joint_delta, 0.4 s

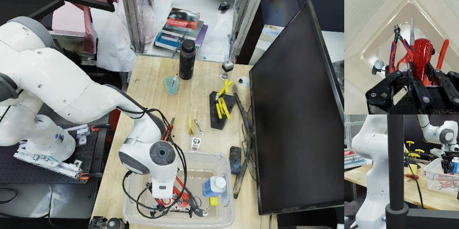R joints -9 16 -10 -131 5 147 23, 498 -185 81, -2 -2 -100, 74 67 -3, 28. Camera 530 -382 977, -1 50 -86, 100 1 0

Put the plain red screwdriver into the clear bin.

R485525519487539541453472
